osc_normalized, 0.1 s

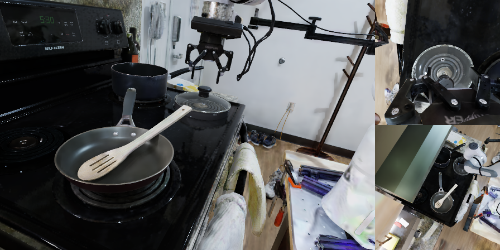R 463 -166 124, 1 3 -100, 98 21 2, 77. Camera 300 523 300, 25 -86 -44, -94 -33 12

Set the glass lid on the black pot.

[0.003, -0.045, -0.007, -0.003, -0.004, 0.012, -0.74]
